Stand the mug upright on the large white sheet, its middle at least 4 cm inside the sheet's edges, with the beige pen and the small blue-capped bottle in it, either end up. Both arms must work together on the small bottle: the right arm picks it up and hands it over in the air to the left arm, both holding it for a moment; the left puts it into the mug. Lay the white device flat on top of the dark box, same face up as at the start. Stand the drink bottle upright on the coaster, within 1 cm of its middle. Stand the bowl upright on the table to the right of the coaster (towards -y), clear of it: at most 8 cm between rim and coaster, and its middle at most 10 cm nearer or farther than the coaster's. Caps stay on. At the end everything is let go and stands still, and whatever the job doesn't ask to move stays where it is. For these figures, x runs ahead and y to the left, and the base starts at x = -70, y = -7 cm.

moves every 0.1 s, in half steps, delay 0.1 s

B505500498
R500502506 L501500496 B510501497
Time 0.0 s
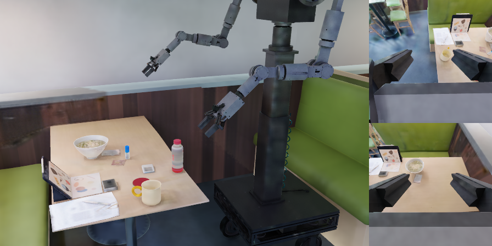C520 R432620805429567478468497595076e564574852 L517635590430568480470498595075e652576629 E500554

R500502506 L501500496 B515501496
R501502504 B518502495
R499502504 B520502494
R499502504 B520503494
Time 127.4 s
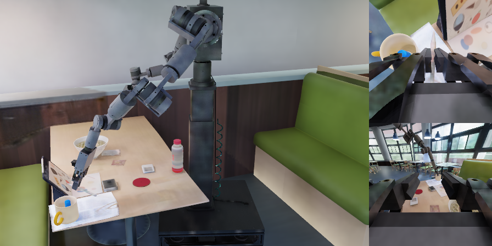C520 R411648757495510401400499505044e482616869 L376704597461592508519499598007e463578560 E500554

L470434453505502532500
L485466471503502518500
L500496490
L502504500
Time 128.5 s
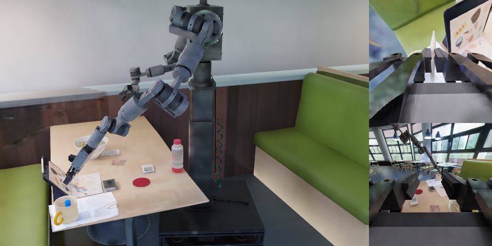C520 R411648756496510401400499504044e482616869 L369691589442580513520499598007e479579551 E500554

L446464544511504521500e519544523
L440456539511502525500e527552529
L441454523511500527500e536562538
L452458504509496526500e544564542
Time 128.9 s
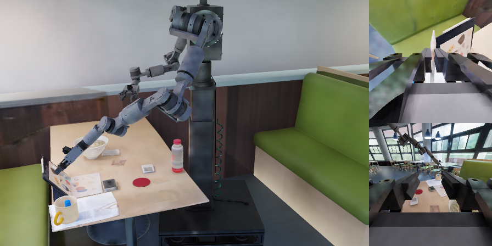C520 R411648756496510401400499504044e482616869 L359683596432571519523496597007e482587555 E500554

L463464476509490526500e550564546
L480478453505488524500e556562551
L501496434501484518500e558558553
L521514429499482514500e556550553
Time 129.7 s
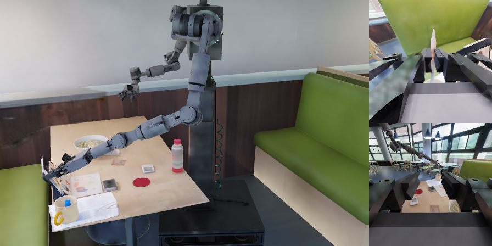C520 R411648756496510401400499504044e482616869 L356679575412547506507500600007e504610576 E500554

L510508490e508504504
hold
hold
hold
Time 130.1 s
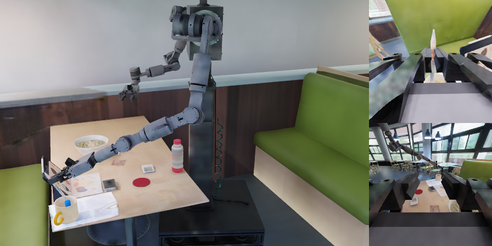C520 R411648756496510401400499504044e482616869 L359682573412547504504500600007e506611578 E500554

hold
L498508500e496504506
L496532500e483506511
L494554502502498500500e469508517
L494568504e457510524
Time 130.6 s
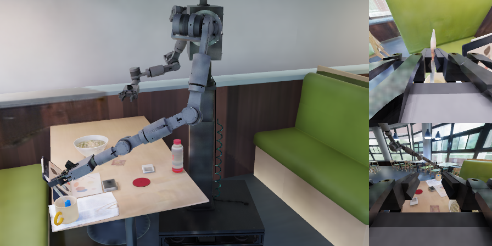C520 R411648756496510401400499504044e482616869 L359686572412548503504500600007e504611579 E500554

L498576502e451508526
L500572500e449506526
L500554502e453502524
L502540502e463502518
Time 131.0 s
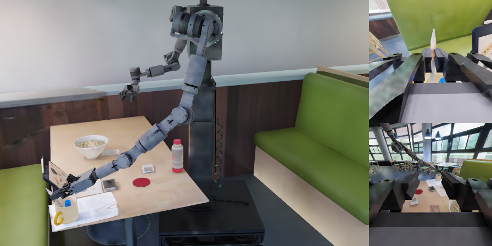C520 R411648756496510401400499504044e482616869 L359700572412548503503500600007e496613584 E500554

L504526500e477500511
L500506502e492500504
hold
hold
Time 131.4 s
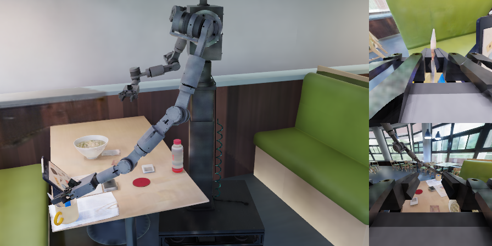C520 R411648756496510401400499504044e482616869 L360706572412547503504500600007e490613586 E500554

hold
hold
L500500500500500500540
L500500500500500500540
L500502500500500500540
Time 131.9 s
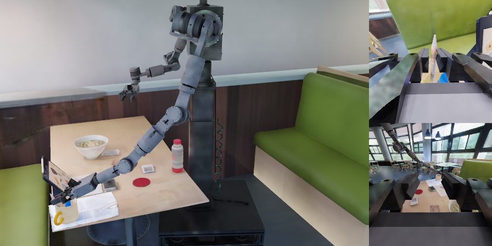C520 R411648756496510401400499504044e482616869 L359706572412547503504500600014e490613586 E500554

L500502500500500500540
L500500500500500500528
L500500500500500500517
L500500500500500500505
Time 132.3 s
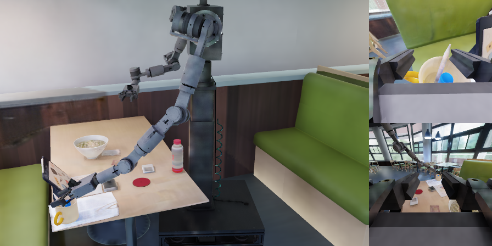C520 R411648756496510401400499504044e482616869 L359706572412547503504500600071e491613586 E500554

hold
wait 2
L514486501
L526472499
L546452498
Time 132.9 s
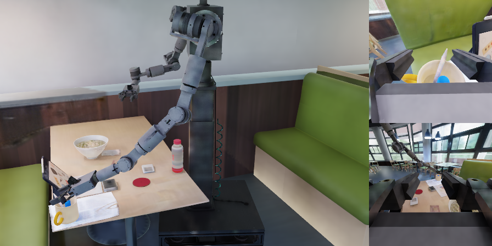C520 R411648756495510401400499504044e482616869 L360703573412547504504500600073e495613585 E500554

L562438497
L554426506
L539414518
L529416523
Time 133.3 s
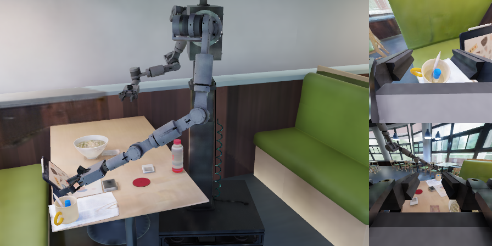C520 R411648756496510401400499504044e482616869 L371688574412547503504500600073e515613582 E500554

L523418525
L519418525
L517418525
L511458513
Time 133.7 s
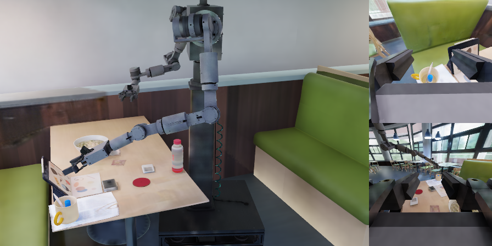C520 R411648756496510401400499504044e482616869 L374669580412547503504500600073e526612582 E500554

L502490504
hold
hold
hold
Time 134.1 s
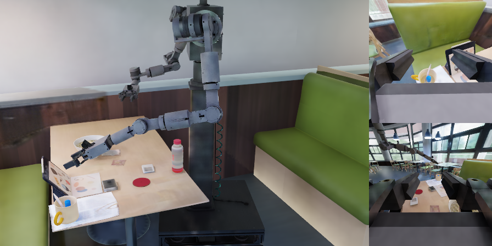C520 R411648756496510401400499504044e482616869 L375665581412547504504500600073e528611583 E500554

L503516520500504496500e498502502
L513562577497514486500e485508513
L529614651495526474500e473518529
L552648719492540464500e460524544
L584658764486554457500e447528556
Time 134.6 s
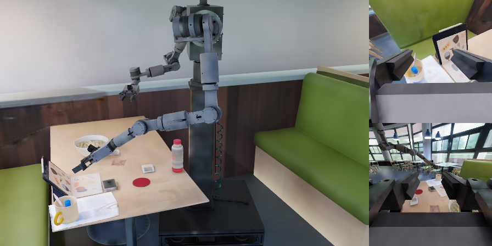C520 R411648756496510401400499504044e482616869 L381684604421560514519502598073e524614587 E500554

L621650786482564455500e443526565
L652632777478572459500e439524573
L673608754474580463500e438520577
L675578710473580469500e441514575
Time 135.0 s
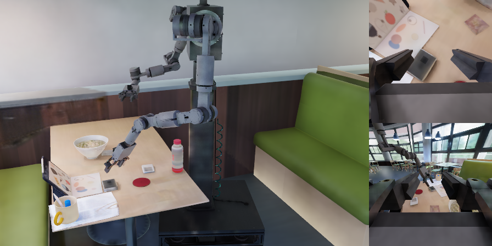C520 R411648756496510401400499504044e482616869 L410715662458584533565503576073e512619601 E500554

L661552657473574477500e447508570
L635534608477564485500e459504560
L599522567480550489500e470502547
L554510535488530493500e481500529
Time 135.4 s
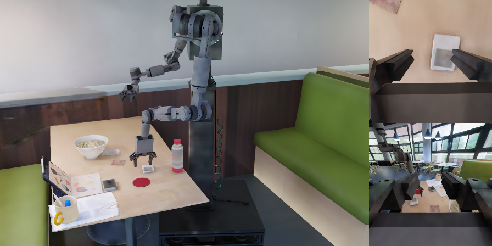C520 R411648756496510401400499504044e482616869 L442726693489595529595501532073e503620614 E500554

L518502511496510498500e492500510
hold
hold
hold
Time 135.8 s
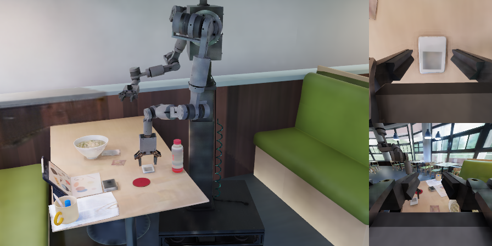C520 R411648756496510401400499504044e482616869 L447727696494596527597500524073e500620617 E500554

hold
L502504500
L502506498
L500506498
L500506498
L502504498e489498487
L502506500e485498485
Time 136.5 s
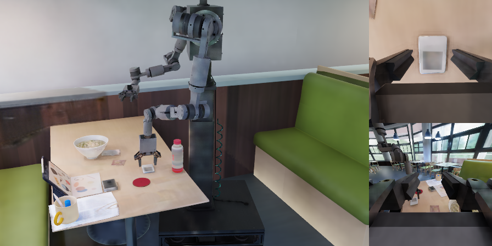C520 R411648756496510401400499504044e482616869 L447728695494596527597500524073e500620617 E500554

L500508498
L496506500
L500506500
L500506500
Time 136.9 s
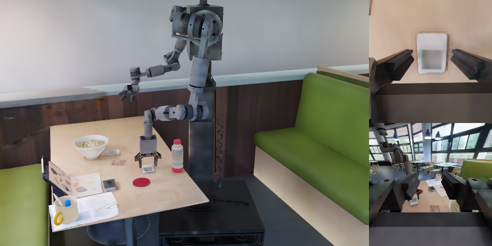C520 R411648756496510401400499504044e482616869 L447729695493596527597500524073e498620616 E500554

L500508500
L500504502
Le488498491
Le488498489
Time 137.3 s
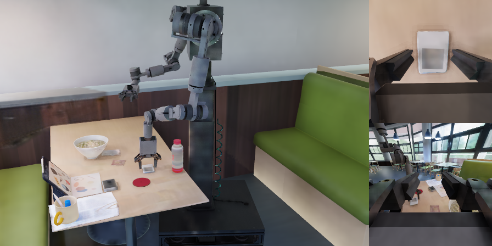C520 R411648756496510401400499504044e482616869 L447730695494596527597500524073e498620616 E500554

hold
hold
hold
hold
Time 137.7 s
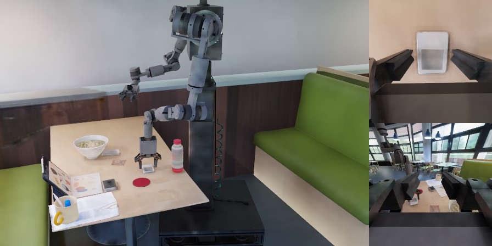C520 R411648756496510401400499504044e482616869 L447730695494596527597500524073e497620615 E500554

hold
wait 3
L500504500
L500506502
L500506502500498502500
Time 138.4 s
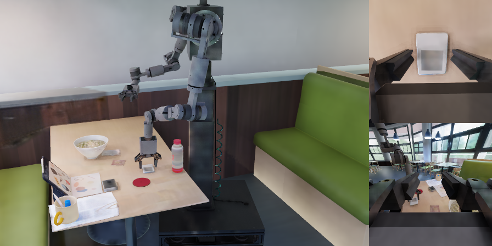C520 R411648756496510401400499504044e482616869 L447730695493596527597500524073e497620615 E500554

L500504502
L500506500
L500506500e486498495
L500506500e484498493
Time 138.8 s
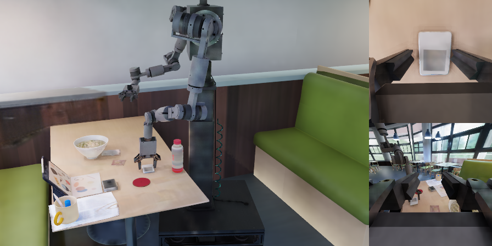C520 R411648756496510401400499504044e482616869 L447732695492596527597501525073e497620616 E500554

L500506502
L498506500
L500506500
L500506500
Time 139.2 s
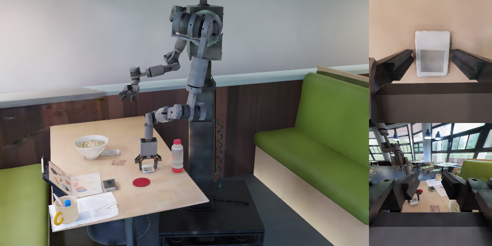C520 R411648756496510401400499504044e482616869 L447733695492596527597501525073e495619615 E500554

L500508500
L500506500
L500506500
L500500500
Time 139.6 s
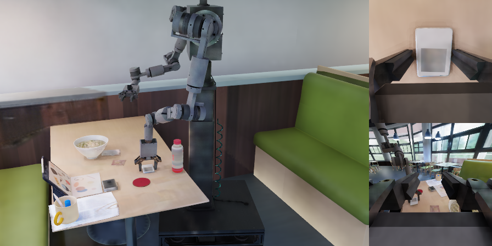C520 R411648756496510401400499504044e482616869 L447734695492596526597501525075e495619615 E500554

L500500500
hold
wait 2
L500494500
L500488500
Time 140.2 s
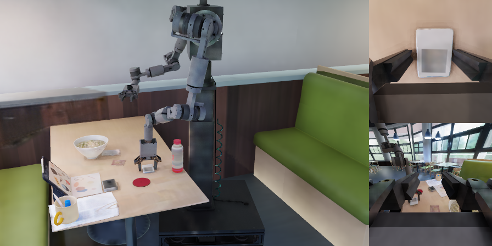C520 R411648756496510401400499504044e482616869 L447734695492596527597501525076e495619615 E500554

L500492500
hold
hold
hold
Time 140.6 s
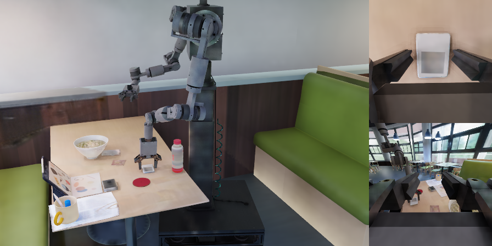C520 R411648756496510401400499504044e482616869 L447732696492596527597501525076e495619615 E500554

L500502500500500500480
L500502500500500500480
L500500500500500500486
L500500500500500500493
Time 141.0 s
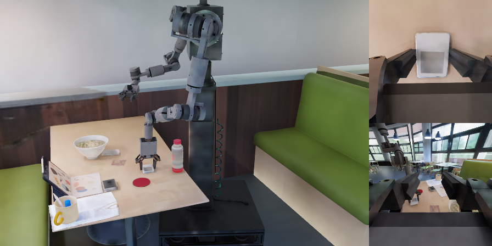C520 R411648756496510401400499504044e482616869 L447732696492596527597501525063e495619615 E500554

L500502500500500500493
L500502500500500500493
L500490500
L500478500
L500466500
L500458498
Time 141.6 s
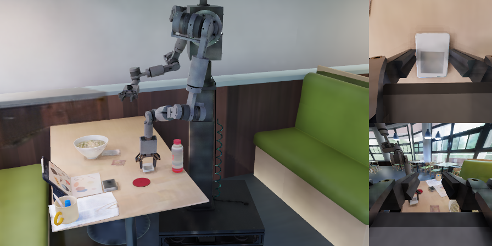C520 R411648756496510401400499504044e482616869 L447730696492596527597501524063e495619615 E500554

L479446477
L458436454
L458442450
L458448454
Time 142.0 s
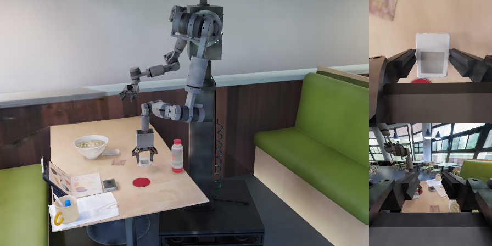C520 R411648756496510401400499504044e482616869 L443719691493596527597501525063e494618608 E500554

L460452458
L460452458
L477474475
L492494494
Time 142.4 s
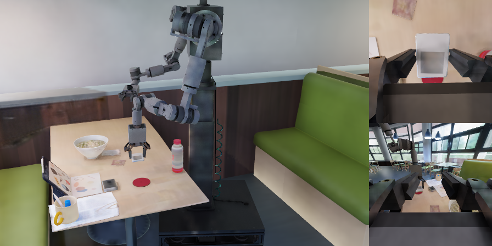C520 R411648756496510401400499504044e482616869 L434707681492596527597501525063e488616600 E500554

hold
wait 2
L494510494e494498498
L479528475498502498490e480492491
L456546450498502496490e463486484
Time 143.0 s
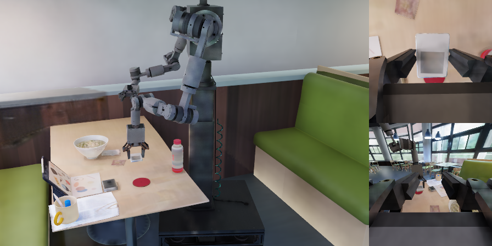C520 R411648756496510401400499504044e482616869 L433708680493596527597500525063e486615598 E500554

L431556429500496496490e451478478
L412554410500492498490e445474475
L400544399500488500490e445472477
L396532399500486504490e449472480
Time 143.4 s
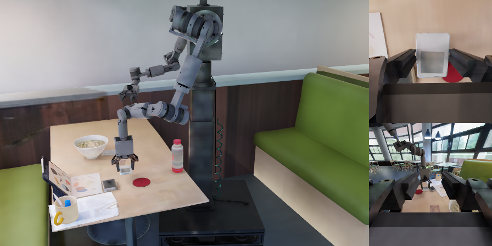C520 R411648756496510401400499504044e482616869 L418720663495596526596498527063e477610594 E500554

L412518416502486504490e461476482
L438506445502490504490e474484489
L477502477e490494496
L496500496
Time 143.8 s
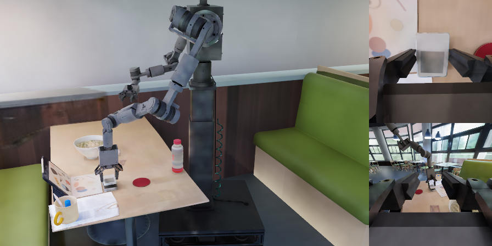C520 R411648756496510401400499504044e482616869 L402723647490596526594501535063e470606590 E500554

hold
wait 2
L500504500
L500506500
L502508502
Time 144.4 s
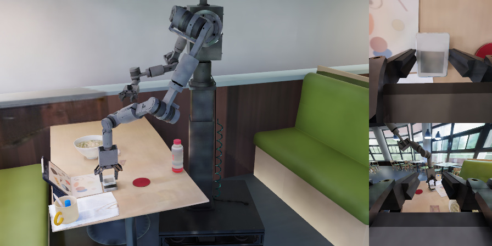C520 R411648756496510401400499504044e482616869 L402723647490596526594501535063e469606590 E500554

L502506500
L500506500
L500508500
L500508502
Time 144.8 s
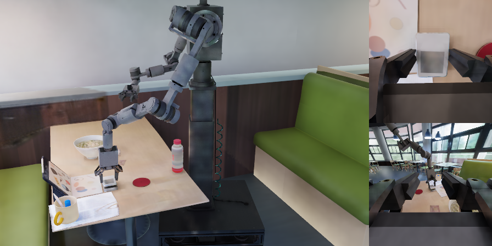C520 R411648756496510401400499504044e482616869 L402725647490596526594501535063e470606591 E500554

L500506500
L498506500
L498506500
L500506502
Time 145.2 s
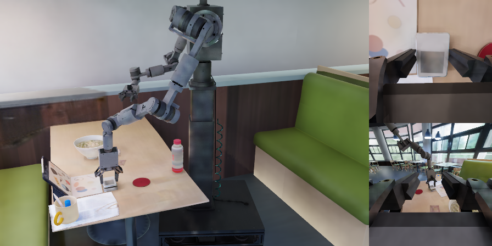C520 R411648756496510401400499504044e482616869 L402726647490596526594501535063e469606592 E500554

L500506502
L500506500
L500506500
L500506500
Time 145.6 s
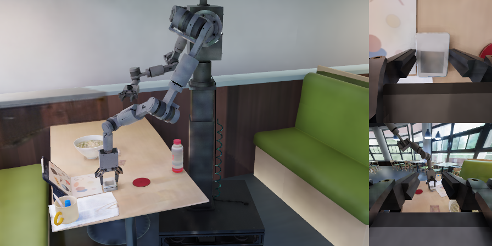C520 R411648756496510401400499504044e482616869 L402727647490596526594501535063e469606593 E500554

L500500500
L500500500
hold
hold
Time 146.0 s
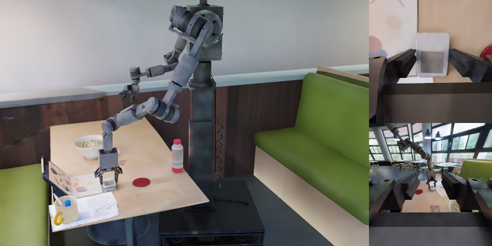C520 R411648756496510401400499504044e482616869 L401727648489596526594501535063e469606593 E500554

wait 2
L500502500500500500514
L500500500500500500512
L500500500500500500511
L500500500500500500505
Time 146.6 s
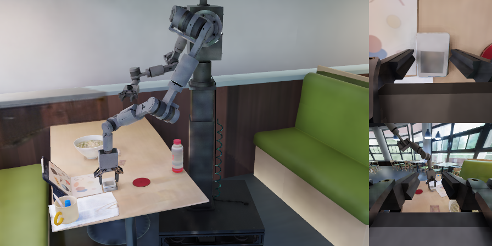C520 R411648756496510401400499504044e482616869 L401727648490596526594501535071e469606593 E500554

hold
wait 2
L500494500
L500486500
L500476498
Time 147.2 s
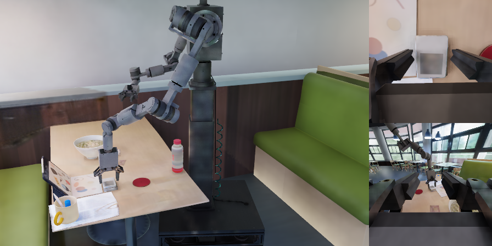C520 R411648756496510401400499504044e482616869 L401726649490596526594501534072e469606592 E500554

L500468498
L514468505508504500500
L528468509514508503500
L536468508516510503500
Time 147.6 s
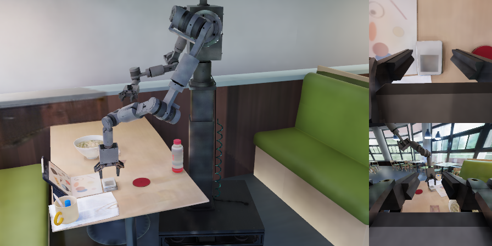C520 R411648756496510401400499504044e482616869 L402720650490595529594500533072e470605588 E500554

L536470510516510503500
L543460514522512503500
L553452516528514503500
L557452517528514503500
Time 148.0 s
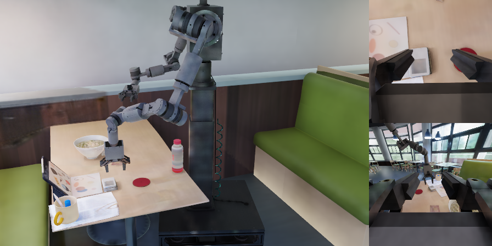C520 R411648756496510401400499504044e482616869 L412711653491589546598499522072e479603577 E500554

L557452517528514503500
L532474509516508501500
L508496502
L500500500
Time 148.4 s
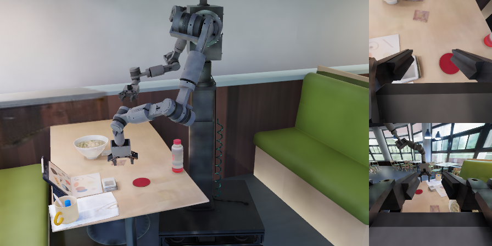C520 R411648756496510401400499504044e482616869 L421704655494581559599497514072e486601569 E500554

hold
hold
L539504514502506500500e520502495
L640510550510522500500e565506485
L746504587520536501500e611504475
